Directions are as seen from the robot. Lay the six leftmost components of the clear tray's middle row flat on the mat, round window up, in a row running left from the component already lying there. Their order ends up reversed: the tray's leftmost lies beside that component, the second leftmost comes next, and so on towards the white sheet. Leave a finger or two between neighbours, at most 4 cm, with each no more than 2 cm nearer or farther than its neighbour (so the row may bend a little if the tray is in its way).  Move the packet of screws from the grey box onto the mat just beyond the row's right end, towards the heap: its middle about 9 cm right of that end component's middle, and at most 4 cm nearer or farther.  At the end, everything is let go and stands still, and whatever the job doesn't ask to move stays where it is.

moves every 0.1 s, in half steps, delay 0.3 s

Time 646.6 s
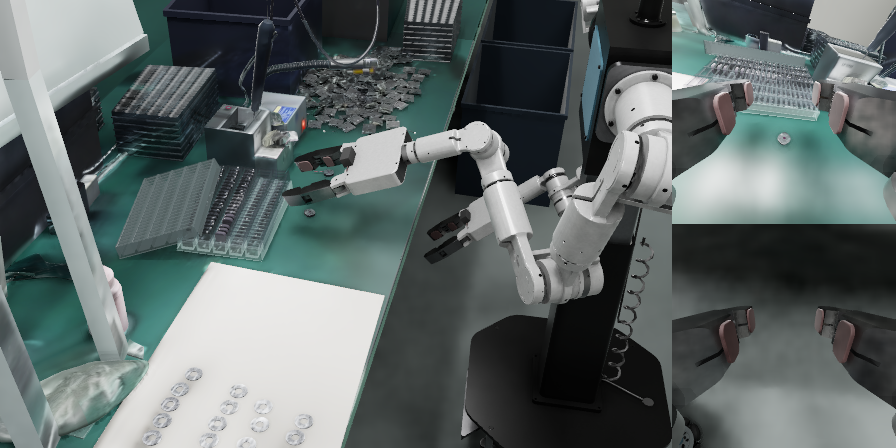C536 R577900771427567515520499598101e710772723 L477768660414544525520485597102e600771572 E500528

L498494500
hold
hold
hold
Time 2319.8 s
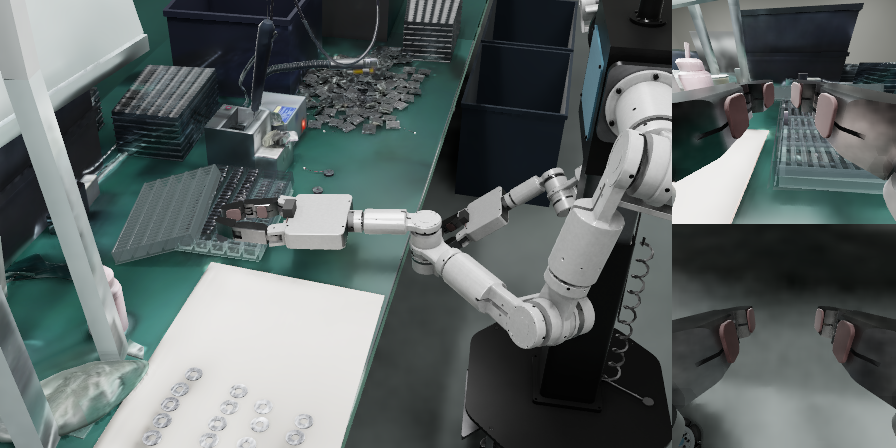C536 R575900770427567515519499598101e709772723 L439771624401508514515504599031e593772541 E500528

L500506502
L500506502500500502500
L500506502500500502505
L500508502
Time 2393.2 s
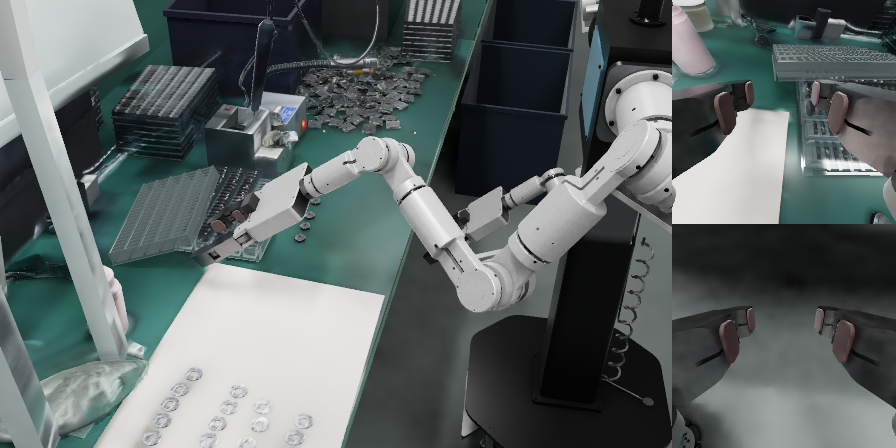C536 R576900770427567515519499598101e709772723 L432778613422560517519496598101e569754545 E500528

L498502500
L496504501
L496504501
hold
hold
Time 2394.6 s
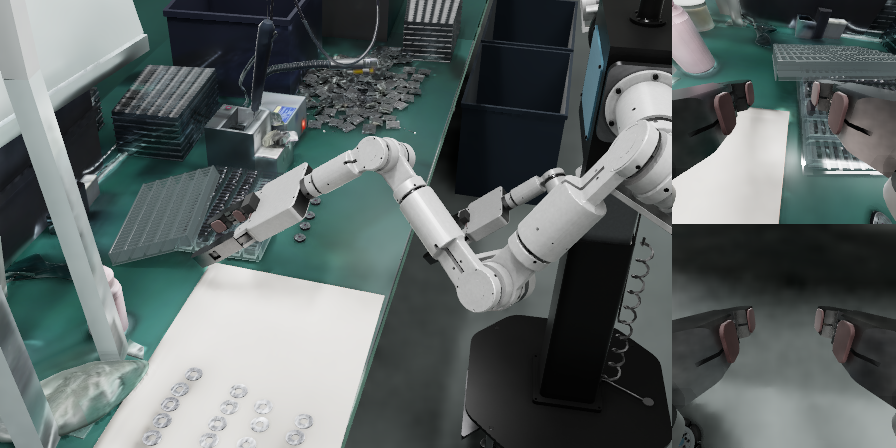C536 R576900770427567515520499598101e710772723 L432778613422560517519496598101e569754545 E500528

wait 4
L500496502
L500494502
L500490500
L500488500
L505488503
L509488504499500496500
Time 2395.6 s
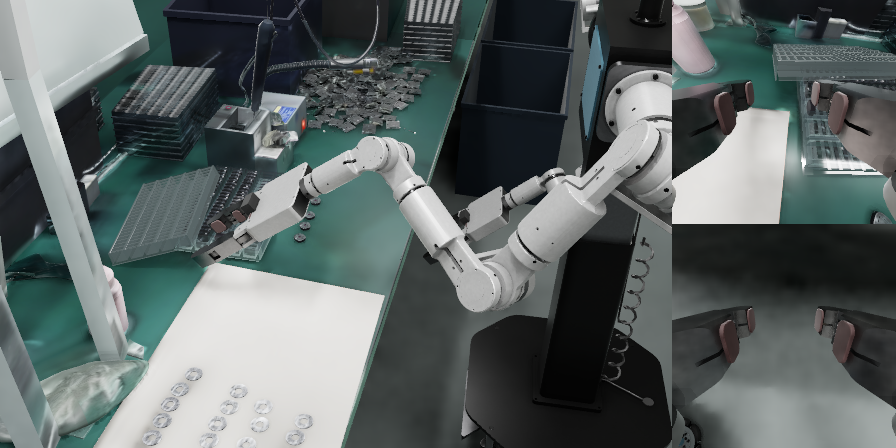C536 R576900771427567515520499598101e710772723 L432778612423561517519497598101e569753546 E500528

L507492505
L501494506500500498500
L503498504499500496500
L503498504
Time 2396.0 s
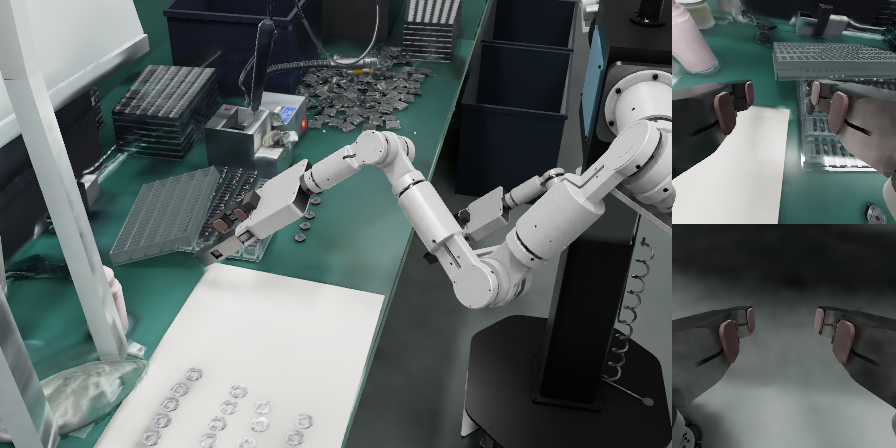C536 R576900771427567515520499598101e710772723 L433776613424563516519497598101e567752547 E500528

L503496505500500498500
hold
hold
hold
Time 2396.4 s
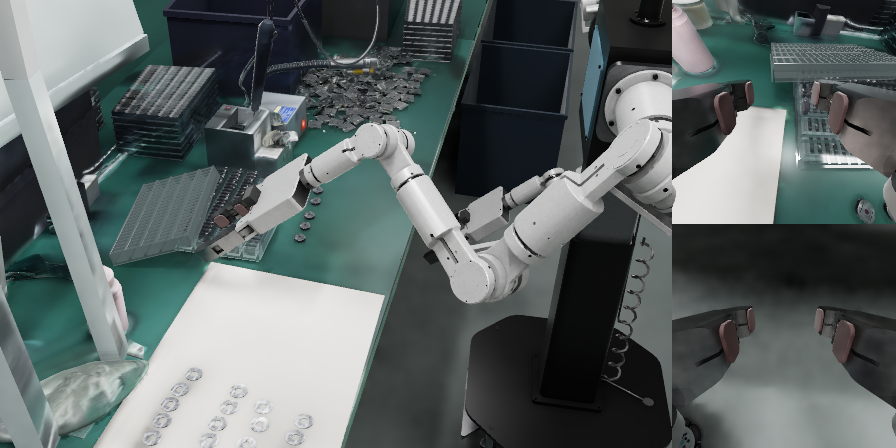C536 R576900771427567515520499598101e710772723 L434775614425564516519497598101e566750548 E500528

hold
L504500497
L505502495501500504500
L505502495
L507506495500500502500
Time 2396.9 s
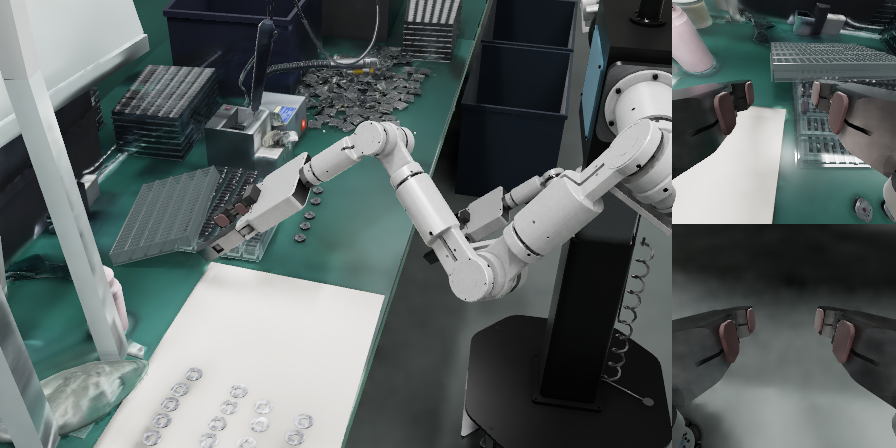C536 R576900771427567515520499598101e710772723 L434775614425564516519497598101e566751548 E500528

L505502497
L505502497500500502500
L501502496
L501506496
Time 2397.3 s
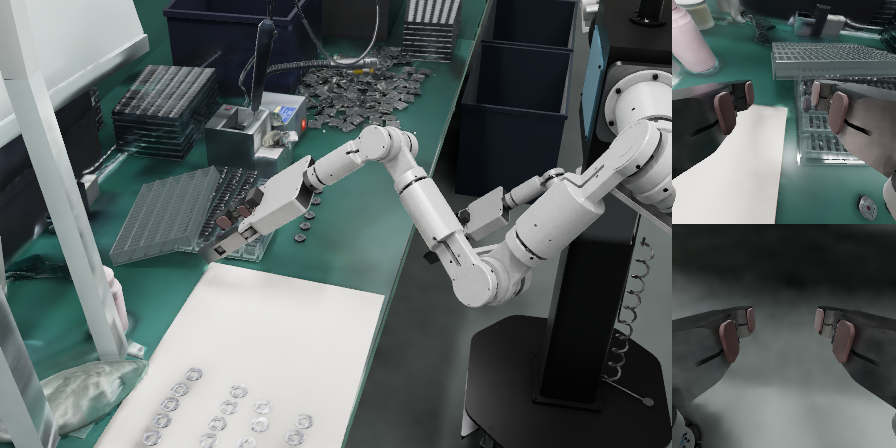C536 R576900771427567515520499598101e710772723 L436776613424563516519497598101e568752547 E500528

L499504496
L499504496
L497504496
L496504499
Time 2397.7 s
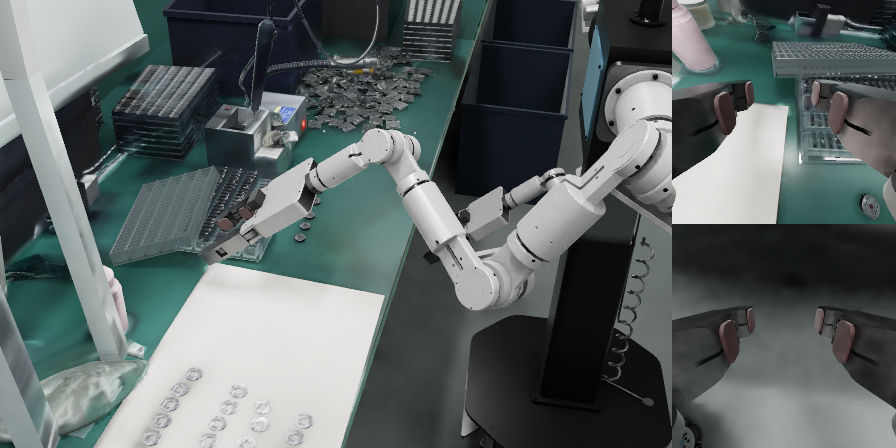C536 R576900771427567515520499598101e710772723 L436776612424562516519497598101e568753546 E500528

L496504499
L498502498
L498502498
L496504499
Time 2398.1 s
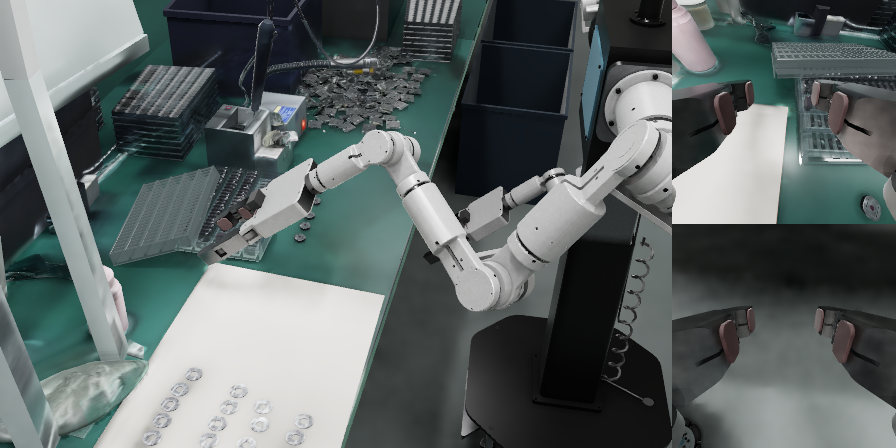C536 R576900771427567515520499598101e710772723 L435776613423562517519497598101e569753545 E500528

L496504499
hold
hold
hold
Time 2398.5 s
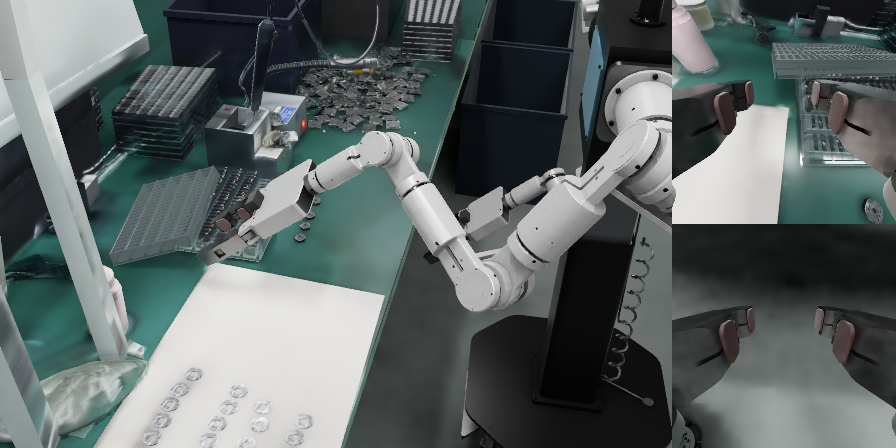C536 R576900771427567515520499598101e710772723 L435777612423562517519497598101e569753545 E500528

hold
L500504502
L500506502
L500504500
L500504500
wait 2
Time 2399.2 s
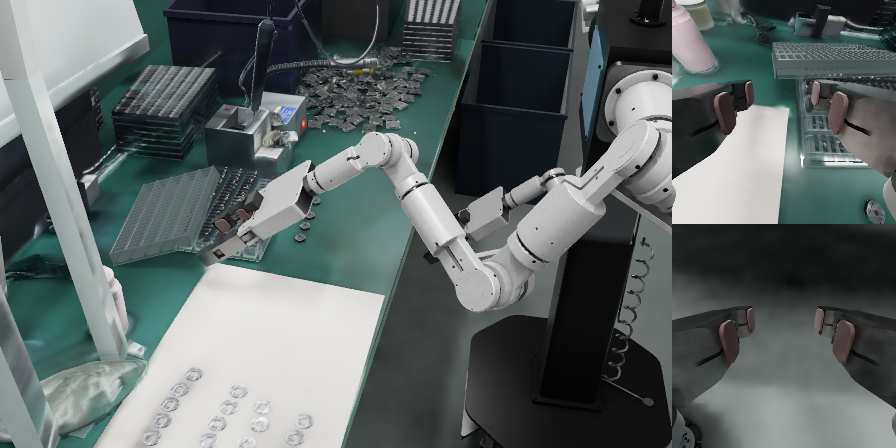C536 R576900771427567515520499598101e710772723 L435777613423562517519497598101e569753545 E500528

hold
hold
L500502498
L500502498
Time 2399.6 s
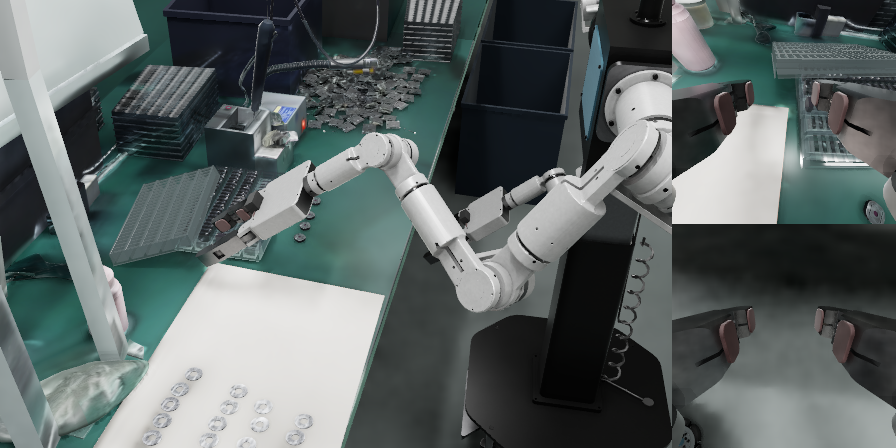C536 R576900771427567515520499598101e710772723 L434777613423562517519497598101e569754545 E500528

L500504500
L500504500
hold
hold
hold
hold
L500502498
L502502498
L502504500
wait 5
L498502500
L496500501
hold
L498502500
hold
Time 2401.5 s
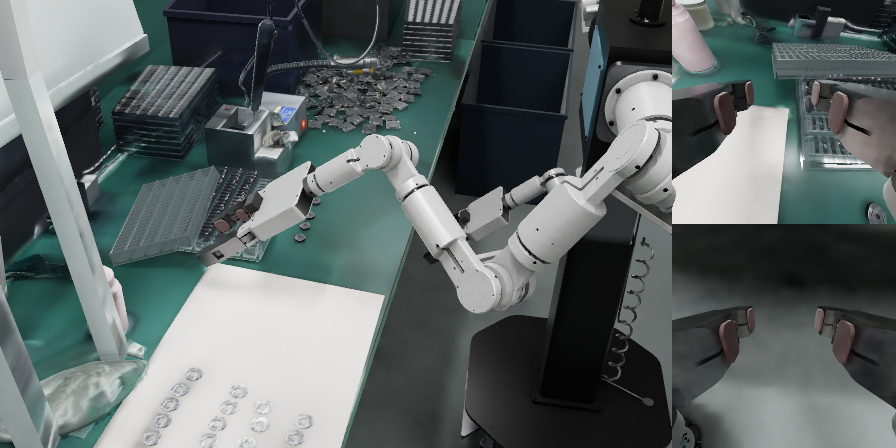C536 R576900771427567515520499598101e710772723 L434777613423561517519496598101e569754545 E500528

hold
hold
hold
L500500502
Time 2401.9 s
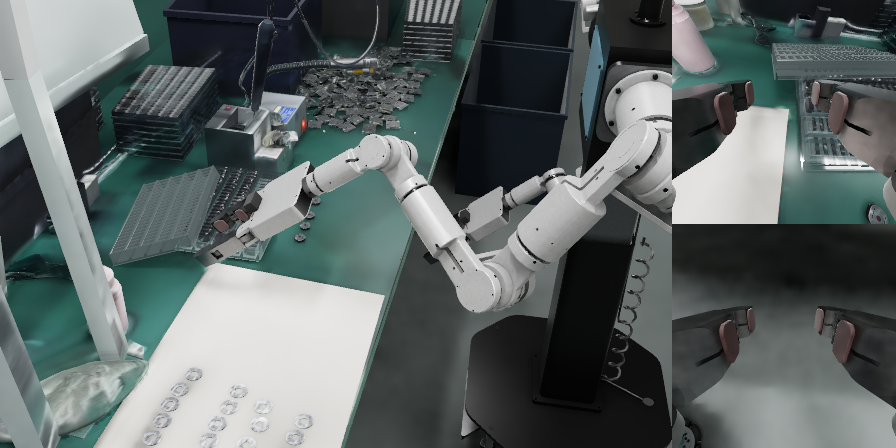C536 R576900771427567515520499598101e710772723 L433777613423561517519496598101e569754545 E500528

L498498502
hold
L498500500
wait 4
L498500502
L496502503
hold
hold
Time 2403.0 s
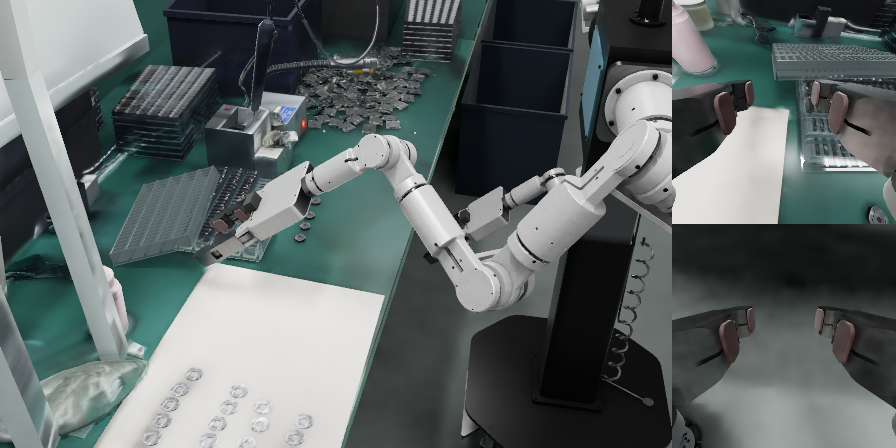C536 R576900771427567515520499598101e710772723 L433777613423561517519497598101e569753545 E500528

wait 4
L498500498
L496500499
L496500501
hold
hold
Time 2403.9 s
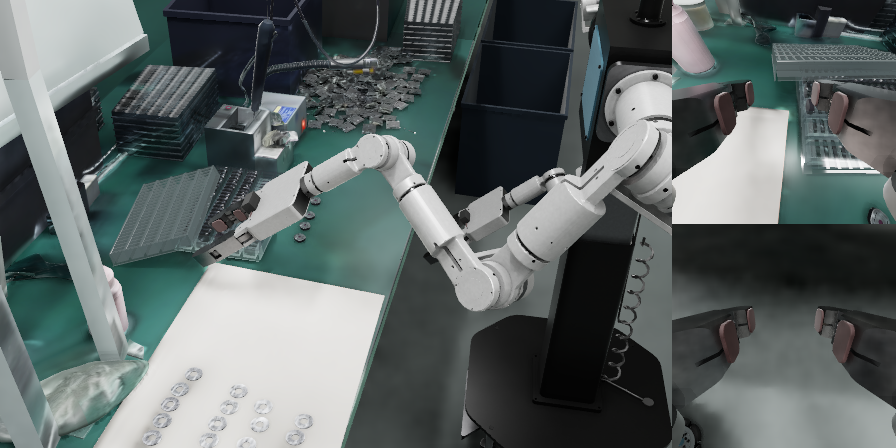C536 R576900771427567515520499598101e710772723 L432777613423561517519497598101e568753545 E500528

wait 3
L498502500
hold
L498502500
hold
hold
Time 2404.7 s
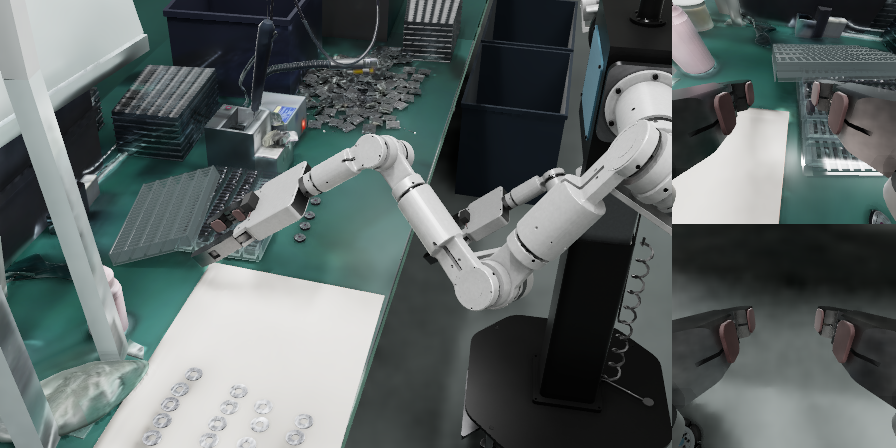C536 R576900771427567515520499598101e710772723 L432777613423561517519497598101e568753546 E500528

hold
hold
hold
L500502502
hold
L498502500
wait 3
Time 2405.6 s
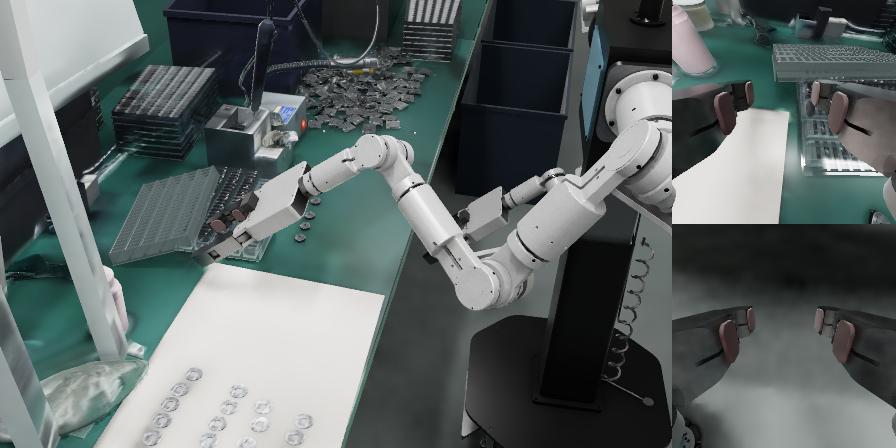C536 R576900770427567515519499598101e709772723 L432777613423561517519497598101e568753546 E500528

hold
hold
L498502500
L498502500
L498502498
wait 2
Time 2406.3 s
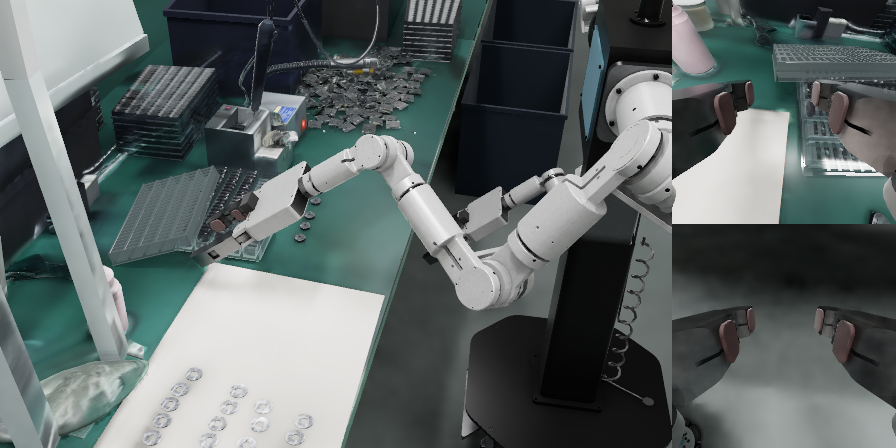C536 R575900770427567515519499598101e709772723 L432777613423561517519496598101e568752546 E500528

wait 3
L500496500
L500492500
L500490500
L502486502
L503490507
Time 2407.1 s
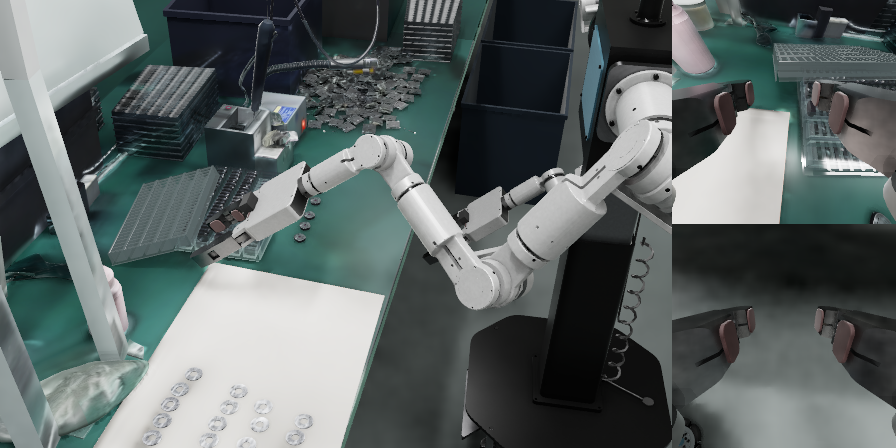C536 R575900770427567515519499598101e709772723 L432778612423562517519497598102e568752546 E500528

L502494510
L502494510
L502496508
L501496506
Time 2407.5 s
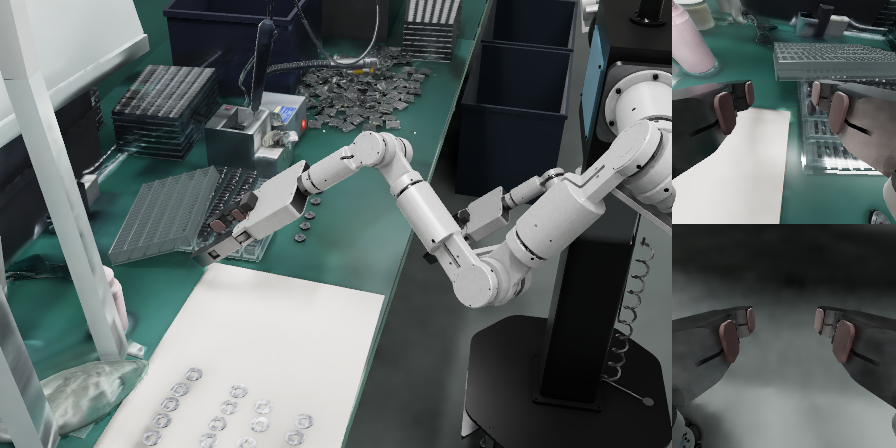C536 R576900770427567515520499598101e709772723 L432777613423562516518497598101e567752547 E500528

L501498506
L501500506
L501500506
L501500506
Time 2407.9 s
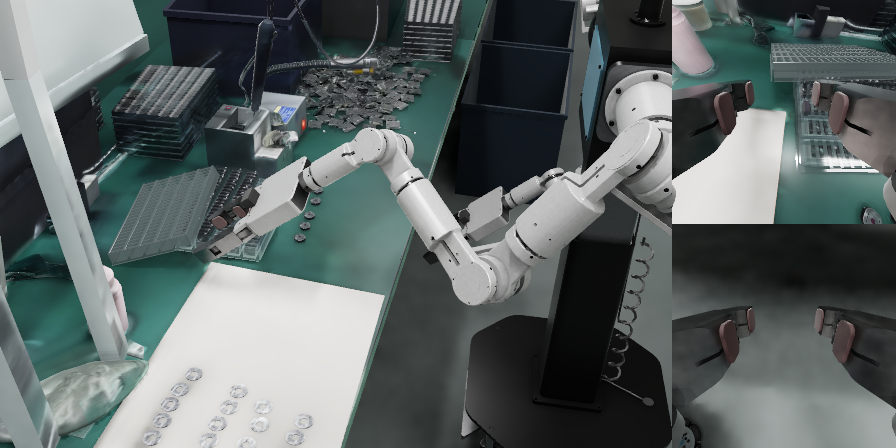C536 R576900770427567515520499598101e709772723 L433776615423562517519497598101e567751548 E500528

L501500506
L501500506
L501500506
L501502506
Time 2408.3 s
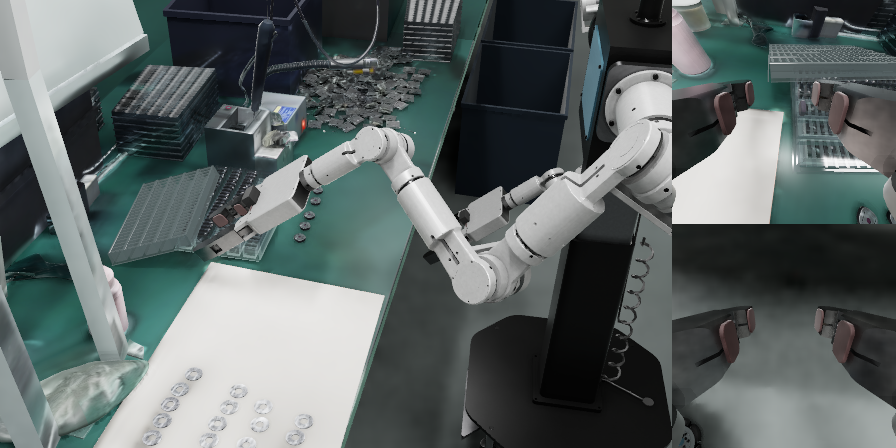C536 R576900770427567515520499598101e709772723 L433776616424562517519497598101e567751549 E500528

L499500506
L501500506
L499502504
L498504502
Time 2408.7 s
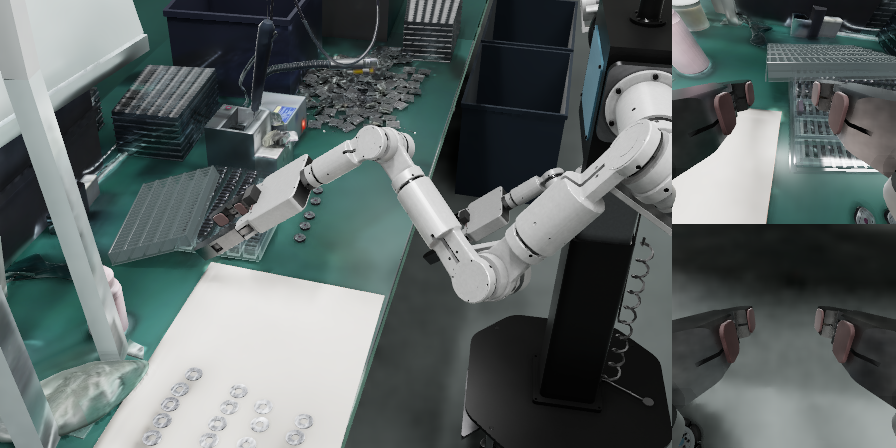C536 R576900770427567515520499598101e709772723 L433776617424562517519497598101e567751549 E500528

L498504500
hold
hold
hold
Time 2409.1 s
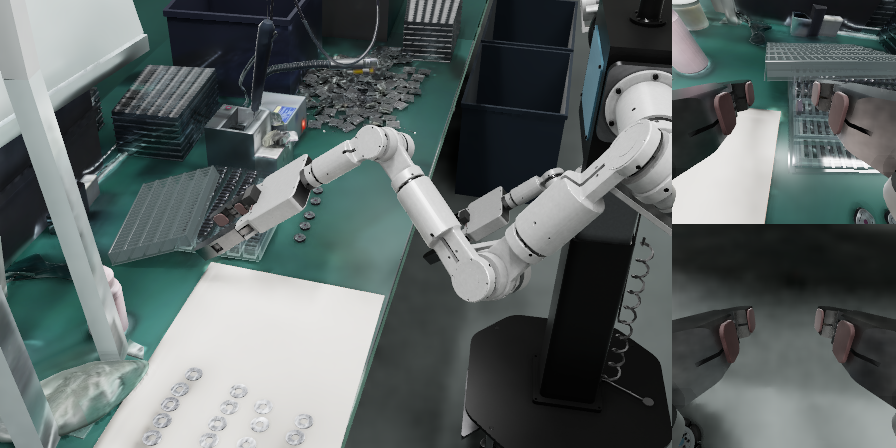C536 R576900770427567515520499598101e709772723 L433777617424562516519497598101e567751550 E500528

hold
L502502500
L502506500
L500506502
L500504502
L502504500
L502506500
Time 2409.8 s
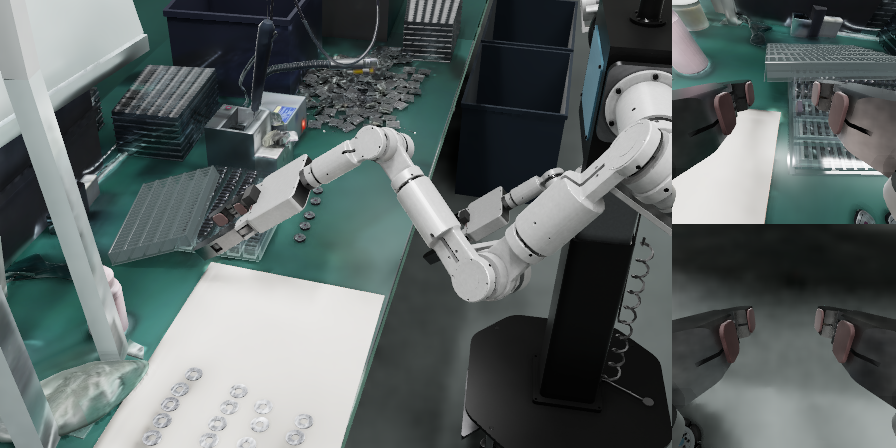C536 R576900770427567515520499598101e709772723 L433777618423562516519497598101e567751550 E500528

L500506500
L500506500
L500506500
hold
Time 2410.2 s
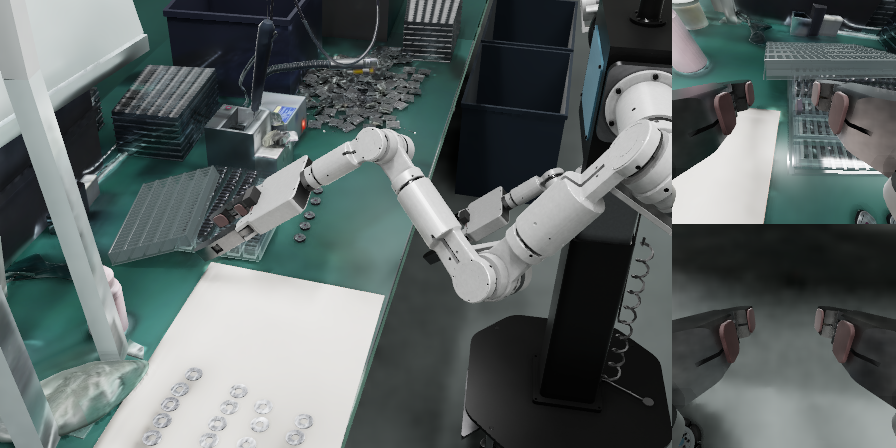C536 R576900770427567515520499598101e709772723 L433778618423562517519497598101e568752550 E500528

hold
hold
hold
L502502500
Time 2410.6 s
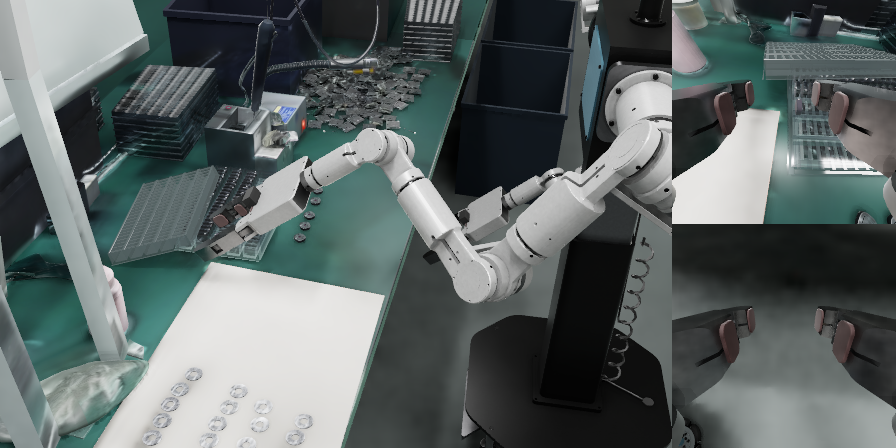C536 R576900770427567515519499598101e709772723 L433778618423562517519497598101e568752549 E500528

L504504499
L506504499
L504502499
hold
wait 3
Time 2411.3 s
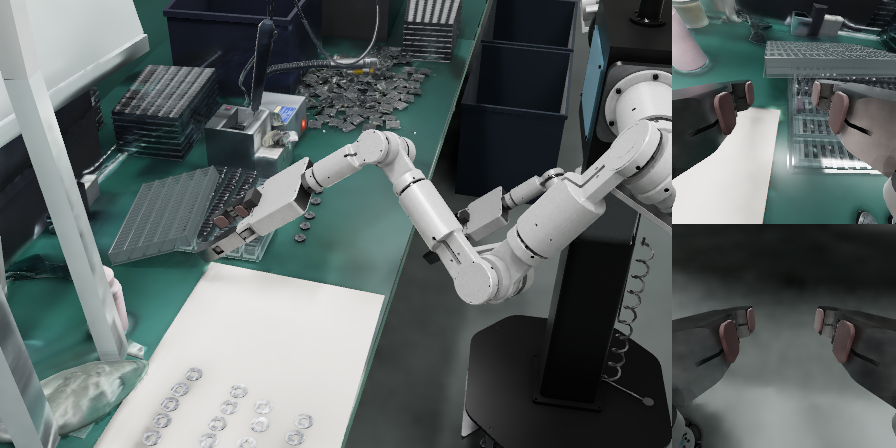C536 R576900770427567515519499598101e709772723 L433779617423562516518497598101e568753549 E500528

L502500500
L504500499
L504500497
L504500499
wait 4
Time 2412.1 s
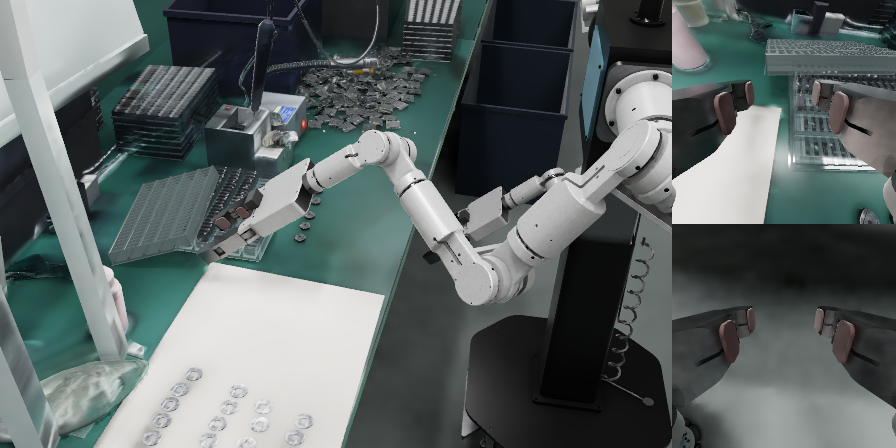C536 R576900770427567515519499598101e709772723 L434779617423562516518497598101e569753549 E500528

hold
hold
L502500500
L504500499
L504502499
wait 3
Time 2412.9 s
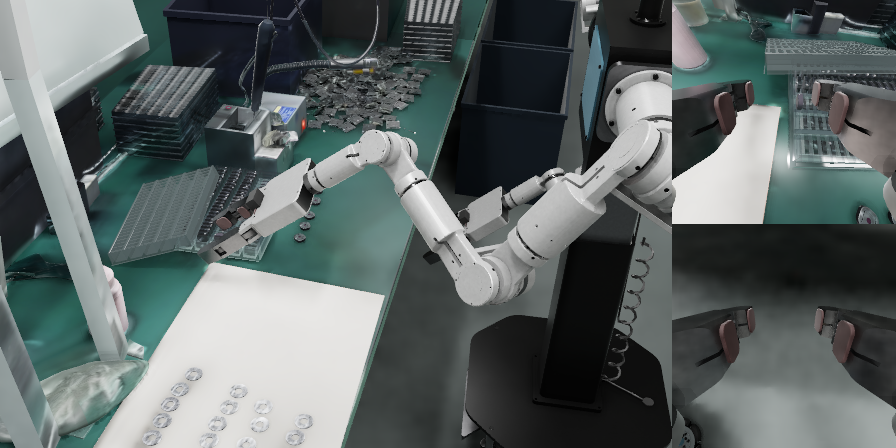C536 R576900770427567515519499598101e709772723 L435779617423562516518497598101e569753549 E500528

hold
L502500502
hold
L502500500
L504500499
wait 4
